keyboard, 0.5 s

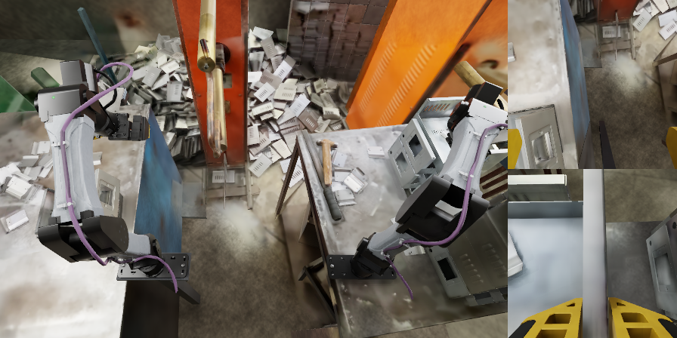R 595 636 434, 63 78 4, 7 -1 -100, 12. L -334 590 474, 0 89 45, 100 1 -1, 93. Camera 899, 1 85 52, 100 -1 0

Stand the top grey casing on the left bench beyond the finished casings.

R> a26 r64 s3 q2 x12
